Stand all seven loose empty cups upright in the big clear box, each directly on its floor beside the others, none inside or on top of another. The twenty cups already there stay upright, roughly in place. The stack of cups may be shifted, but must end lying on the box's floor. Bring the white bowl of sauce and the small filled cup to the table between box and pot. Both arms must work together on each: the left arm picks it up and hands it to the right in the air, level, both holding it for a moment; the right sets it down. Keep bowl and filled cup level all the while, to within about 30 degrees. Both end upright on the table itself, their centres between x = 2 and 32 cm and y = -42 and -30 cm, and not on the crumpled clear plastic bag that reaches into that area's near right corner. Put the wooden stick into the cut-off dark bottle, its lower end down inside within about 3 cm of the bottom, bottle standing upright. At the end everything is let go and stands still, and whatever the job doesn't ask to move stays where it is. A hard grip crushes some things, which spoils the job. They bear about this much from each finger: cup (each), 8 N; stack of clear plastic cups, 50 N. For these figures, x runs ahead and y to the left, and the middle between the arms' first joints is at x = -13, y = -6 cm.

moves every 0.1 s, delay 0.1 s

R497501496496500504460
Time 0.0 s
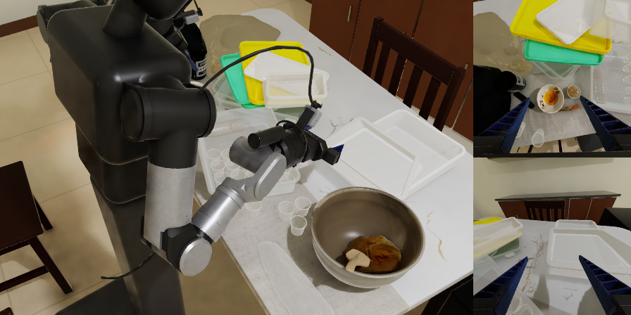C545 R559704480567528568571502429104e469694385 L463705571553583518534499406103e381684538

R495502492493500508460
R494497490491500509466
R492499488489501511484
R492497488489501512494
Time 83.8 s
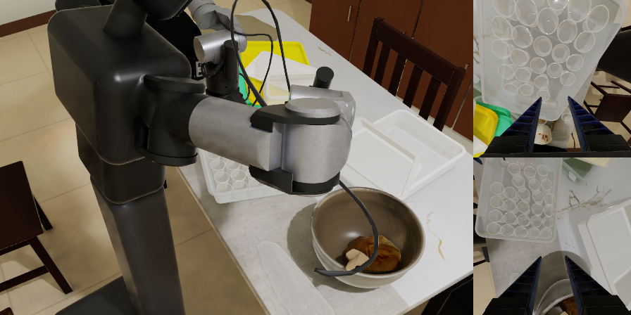C545 R540707457497590543594487532049e524613372 L487718502500600501419500441055e455622549

hold
hold
L494502508501495501500e496502504
L480508525502484504500e484508517
L461516543502472506500e467515531
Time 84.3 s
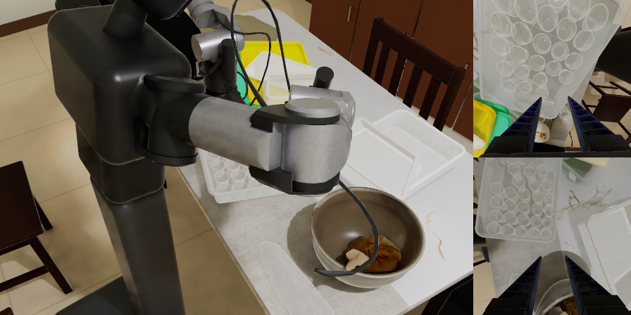C545 R540707457497590543594487532049e524613372 L484719505499600502423500436055e452623551

L444521551503464508500e454518536
L434522548505463509500e450518532
L439517537505469509500e455514524
L457510521503481506500e470508513
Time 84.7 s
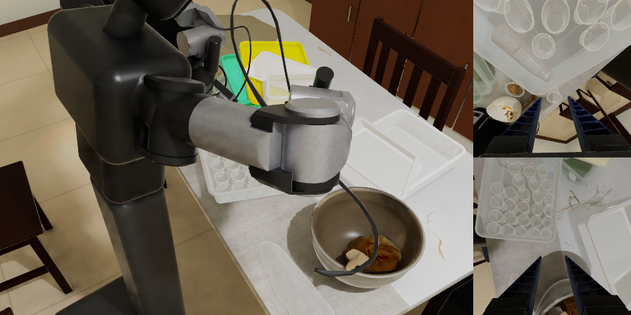C545 R540707457497590543594487532049e524613372 L462726525487599504465499406055e436628564

L483504508502493502500e488503505
L496501500
hold
hold
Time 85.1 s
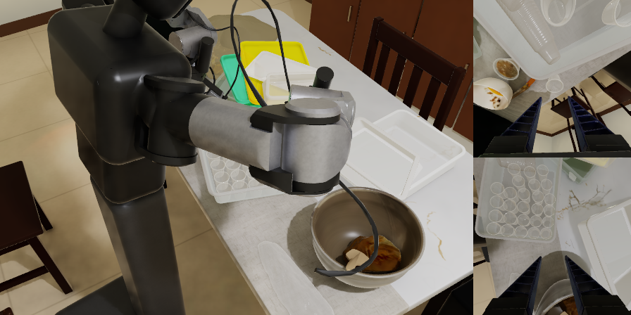C545 R540707457497590543594487532049e524613372 L454728528483598505476500403055e429630566

hold
L499506499
L498512500
L497515500
L498510500
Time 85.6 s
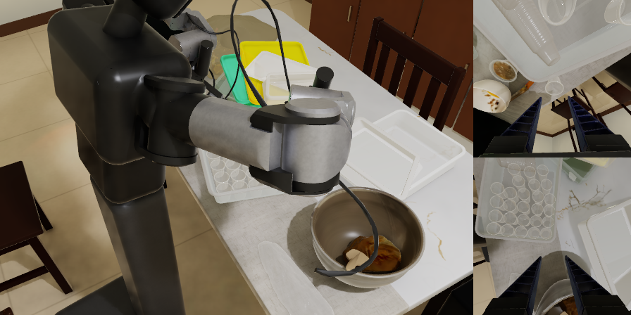C545 R540707457497590543594487532049e524613372 L454731528483598505475501403055e430632566

L498510500499500501500
L499513500
L498514500
L498514500
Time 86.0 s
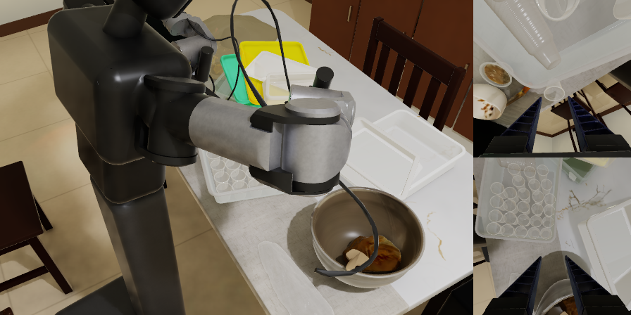C545 R540707457497590543594487532049e524613372 L453736528482598504475500403055e430635566

L499514500
L499508500500500500495
L500503500500500500495
L500501500500500500495
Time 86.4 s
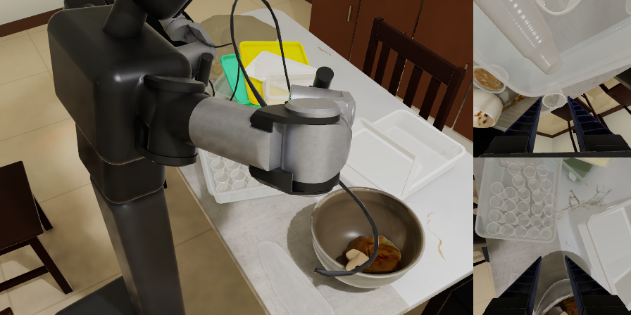C545 R540707457497590543594487532049e524613372 L453740528482598504475500403052e431638566

L500500500500500500495
L500500500500500500495
L500500500500500500495
L500500500500500500495
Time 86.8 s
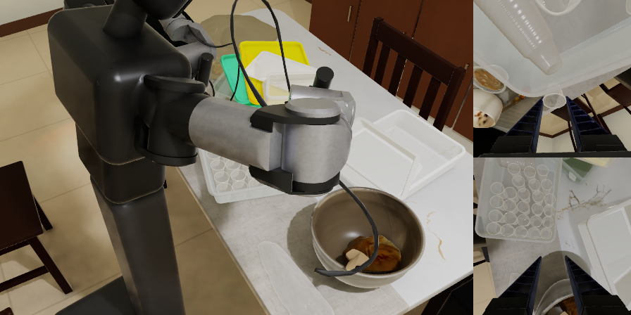C545 R540707457497590543594487532049e524613372 L453740528482598504475500403046e431638566

L500500500500500500495
hold
hold
hold
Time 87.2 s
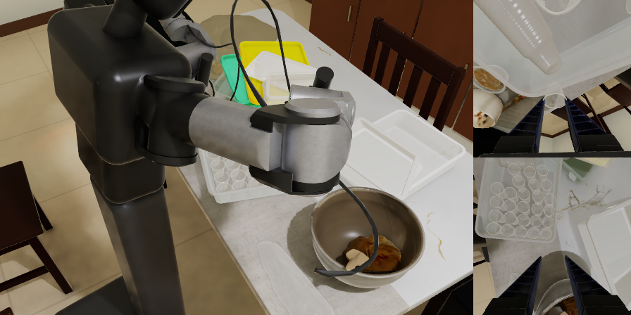C545 R540707457497590543594487532049e524613372 L453740528482598504475500403041e431638566

hold
L500500500500500500495
L500500500500500500495
L500500500500500500495
L500500500500500500508
hold
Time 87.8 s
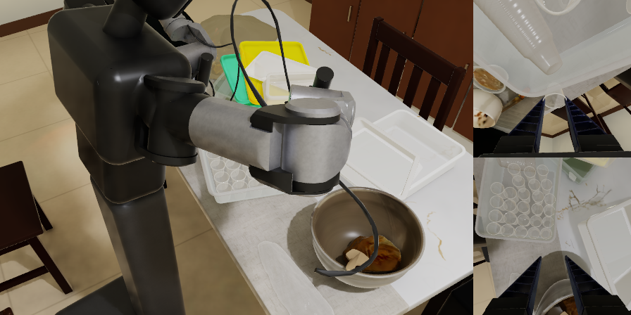C545 R540707457497590543594487532049e524613372 L453740528482598504475500403040e431637566

L500483500
L500466500
L505454499
L506448497
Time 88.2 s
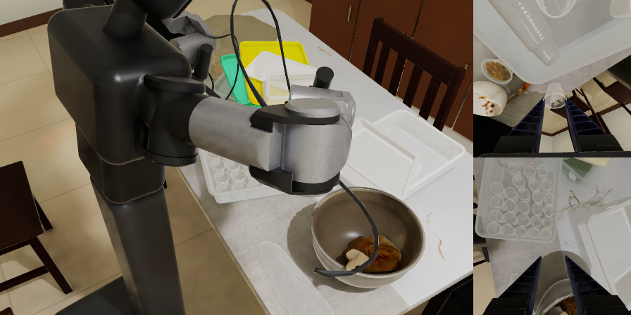C545 R540707457497590543594487532049e524613372 L453731528482598504476499403040e430632566

L517451489
L527456481
L528463481
L525468484
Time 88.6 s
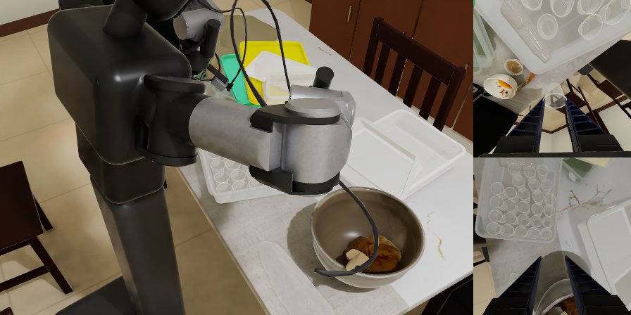C545 R540707457497590543594487532049e524613372 L458713523481598504475499403040e433623564

L514483491
L505495498
hold
hold
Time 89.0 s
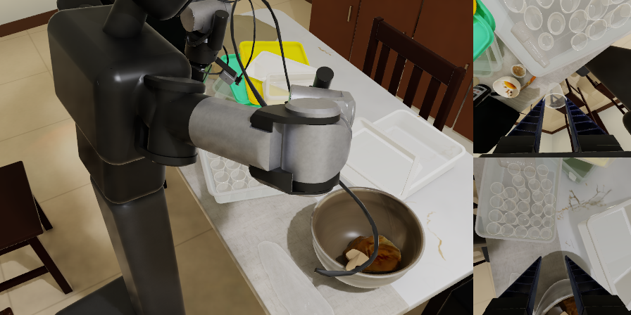C545 R540707457497590543594487532049e524613372 L465705519483598504475500403040e439620561

L504505498e504504499
L514520492e516515493
L523538485499499500500e527527486
L524547480e531533481
L519545481501499501500e527532480
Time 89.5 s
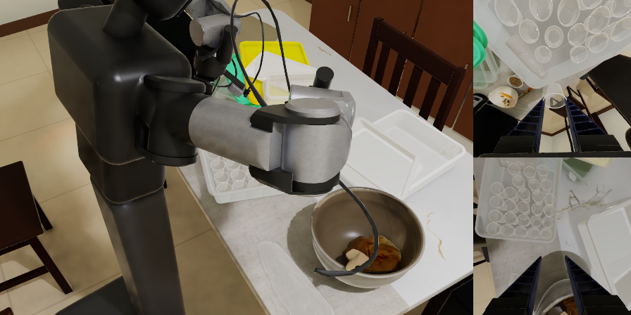C545 R540707457497590543594487532049e524613372 L472716515483599504475499403040e445626558

L511531487e518522485
L504513495e506509494
L501502500
L500500500
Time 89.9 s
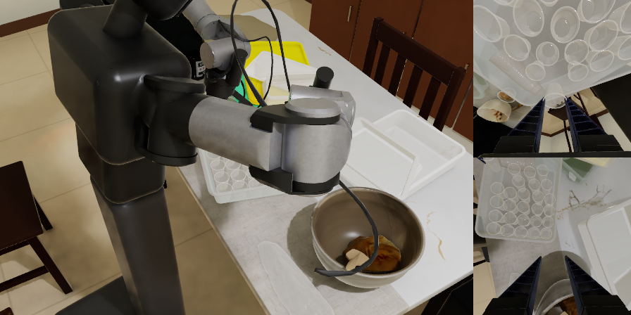C545 R540707457497590543594487532049e524613372 L476726510482598505476500403040e452634552

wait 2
L500506500
L500512500
L499514499
L499513499
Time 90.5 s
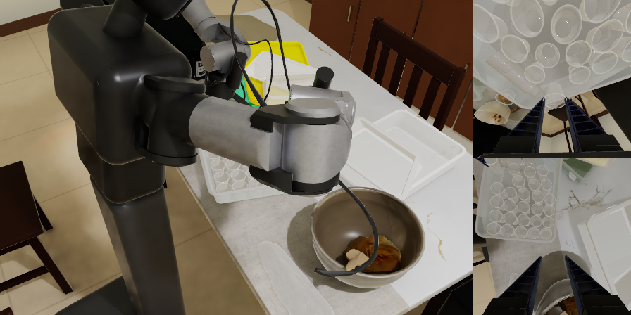C545 R540707457497590543594487532049e524613372 L476728510483598505476500403040e453635552

L500514500
L500515500
L499510500
L499510500
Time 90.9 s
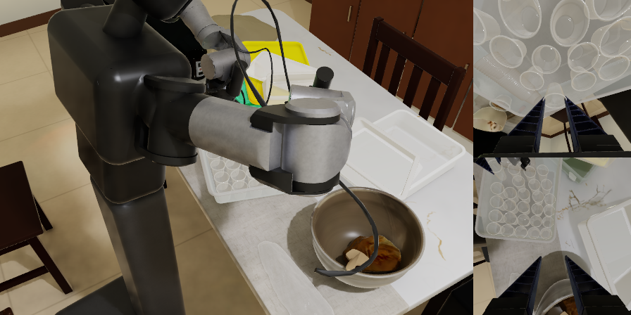C545 R540707457497590543594487532049e524613372 L476734510482598505476500403040e453639551

L500513500
L499511500
L500507500
L500504500499501499514
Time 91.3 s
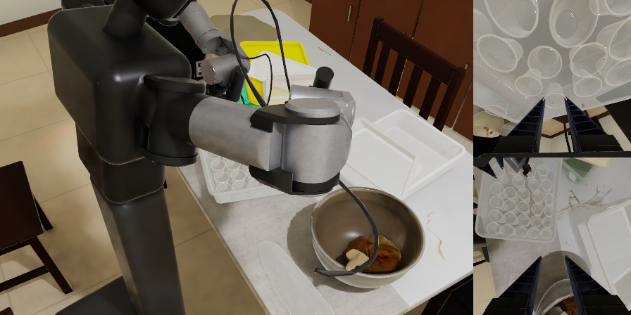C545 R540707457497590543594487532049e524613372 L476738510482598505476500403040e453641551

L500502500499501500508
hold
hold
hold
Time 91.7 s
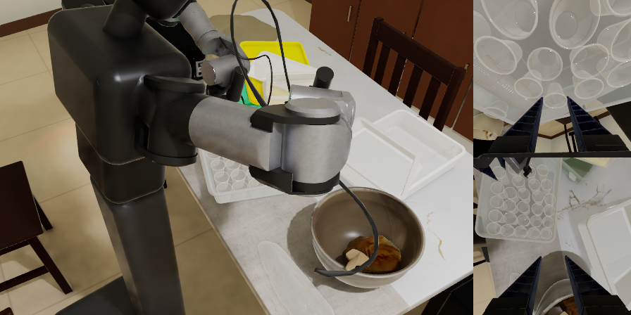C545 R540707457497590543594487532049e524613372 L476739510483598504475500403049e453641551

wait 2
L499486500500500500495
L500472500500500500495
L502461507501500499495
L500457513501500499495
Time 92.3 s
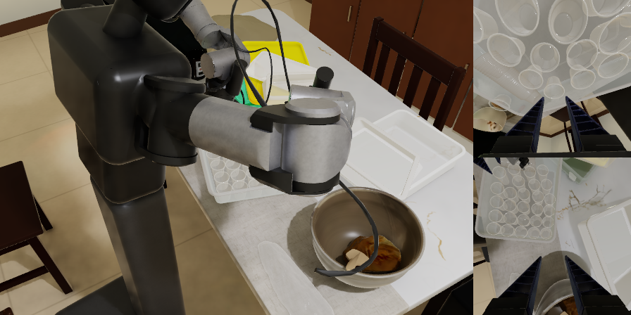C545 R540707457497590543594487532049e524613372 L475731511482598504475499403044e452637553

L498459522500500499495
L497463529500500499495
L497469528500500499495
L498474522500500499495
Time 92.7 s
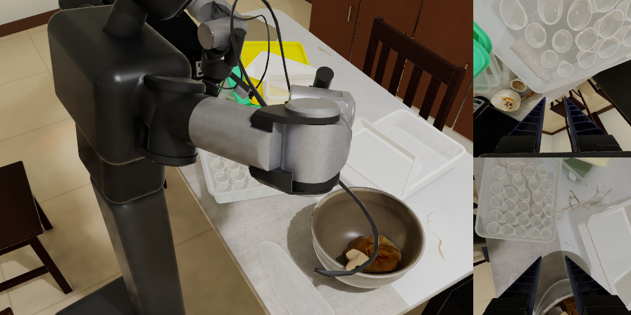C545 R540707457497590543594487532049e524613372 L474715520482598504475500403038e445627558

L499486512500500499495
L501495503500500499495
L500499500500500500495
hold
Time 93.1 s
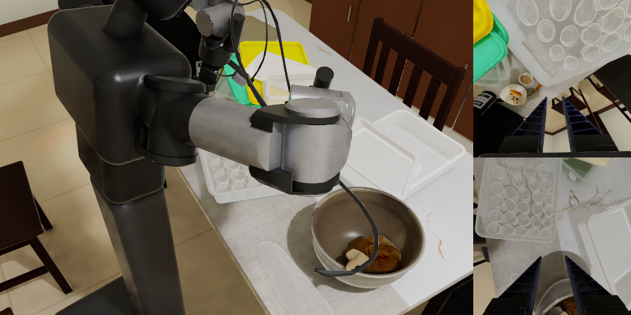C545 R540707457497590543594487532049e524613372 L473710525483598504475500403031e441624561

hold
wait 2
L501500500e499501501
L503502498496500499500e496505503
L505505496492500498500e491510507
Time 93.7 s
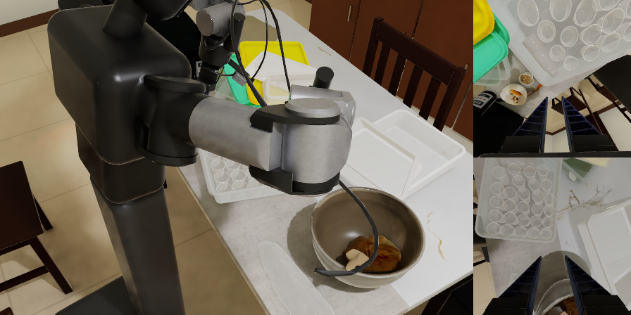C545 R540707457497590543594487532049e524613372 L473710525483598504475500403030e441624561

L507507497489500497500e486515509
L510508497486500496500e481519511
L511508501484498495500e476522511
L512508508484497493500e471523512
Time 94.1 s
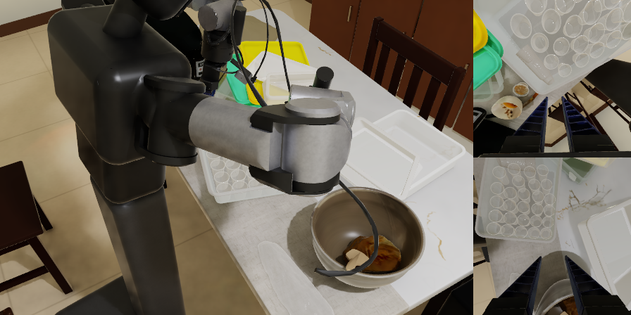C545 R540707457497590543594487532049e524613372 L476713523487599489473486405030e435629564

L512509516485496491500e467522511
L511510524487496489500e464521509
L508511533490495488500e461520507
L503512542492494488500e460517505
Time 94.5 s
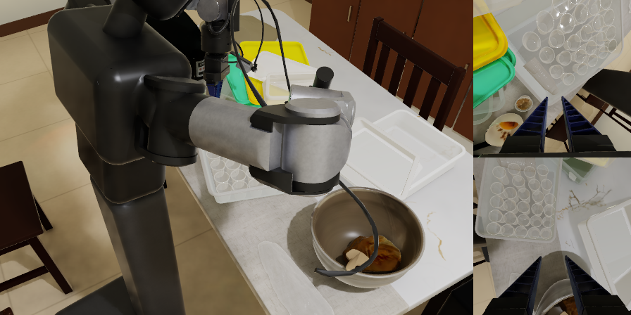C545 R540707457497590543594487532049e524613372 L482717531504594466472468409030e420639568

L497513550495493488500e459513503
L490513557499493489500e459509501
L484512559502494490500e462506499
L479511559504494491500e464502497
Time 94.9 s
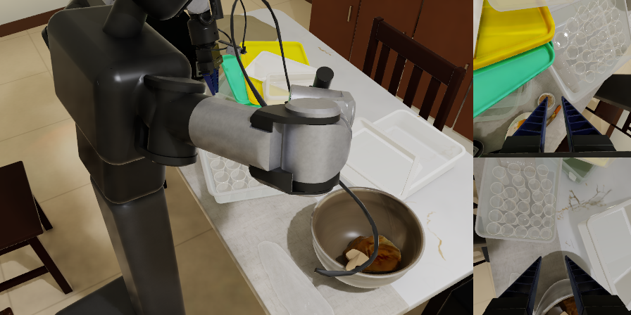C545 R540707457497590543594487532049e524613372 L480722552523590463472469409030e404644569

L475509557506495492500e467499496
L473507554508496494500e472497496
L474505547507497496500e477496496
L477503538506498497500e482496497
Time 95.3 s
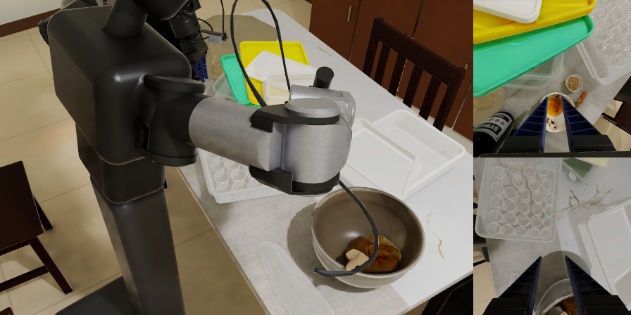C545 R540707457497590543594487532049e524613372 L470725575535590473474481405030e391644568

L482502528505498498500e487497497
L489501516503499499500e492498498
L495501506e497499499
L499500501
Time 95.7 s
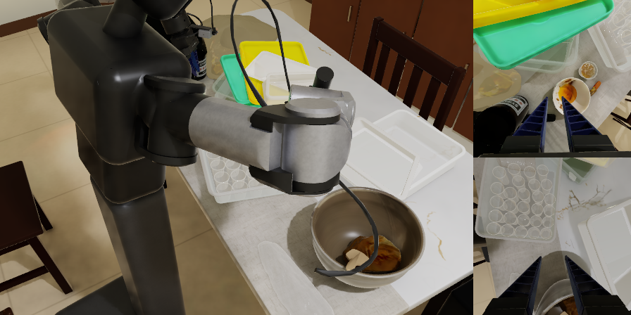C545 R540707457497590543594487532049e524613372 L464726585538590479475488404030e386643567

hold
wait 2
L498506500
L497512499
L497516498
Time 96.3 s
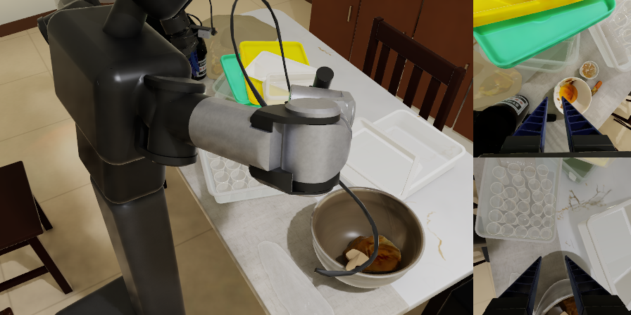C545 R540707457497590543594487532049e524613372 L464726585538590479475488404030e386643567

L497516499500499501500
L497515499
L498514499
L499515499
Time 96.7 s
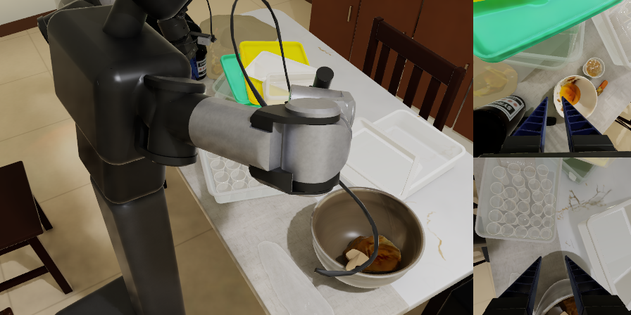C545 R540707457497590543594487532049e524613372 L463732585538590479476488404030e386646566

L499515500
L499513500
L499507500500500500471
L499502500500500500471
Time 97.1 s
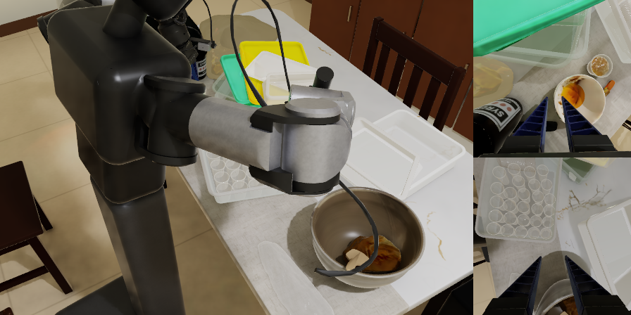C545 R540707457497590543594487532049e524613372 L463737585538590479476488404030e387649566

L500501500500500500485
hold
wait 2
L500487500
L500473500
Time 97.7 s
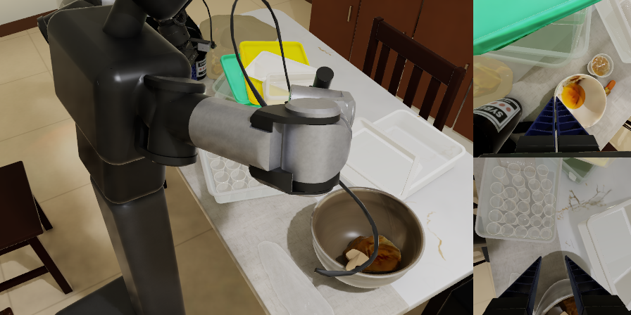C545 R540707457497590543594487532049e524613372 L462737585538590479476488404005e387648566

L501459500
L501453499
L502457500
L502464500
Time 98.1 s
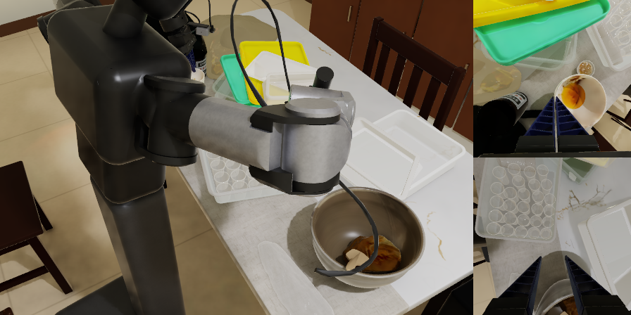C545 R540707457497590543594487532049e524613372 L462721585538590479477488404005e384639566

L501481499
L501494500
hold
hold
